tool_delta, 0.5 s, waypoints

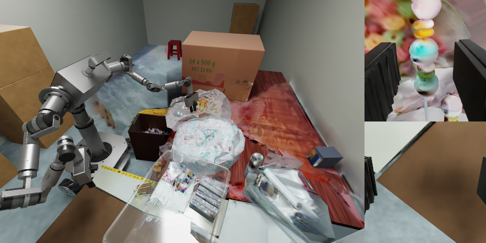R -462 761 443, -4 100 6, 42 7 -91, 72. L 109 871 1178, 17 98 -11, -63 2 -78, 37. Camera 968, 1 65 76, 100 -1 0

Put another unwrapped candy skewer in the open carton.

R500500500500500500500 L513500501498504500501
